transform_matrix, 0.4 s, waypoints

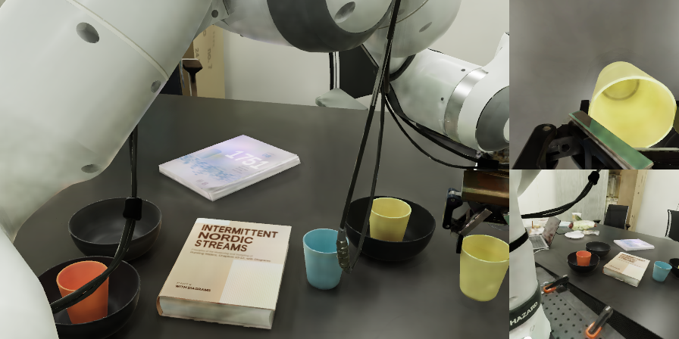R 639 -345 112, 8 1 -100, -11 99 0, 77. Camera -198 -314 621, 83 35 -43, 39 -92 0
matrix: -0.991 -0.109 0.083 0.639 -0.109 0.994 0.009 -0.345 -0.083 0.000 -0.997 0.112; gripper: 0.077

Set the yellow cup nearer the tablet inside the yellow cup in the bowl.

matrix: -0.991 -0.107 0.077 0.671 -0.107 0.994 0.009 -0.299 -0.077 0.001 -0.997 0.204; gripper: 0.038
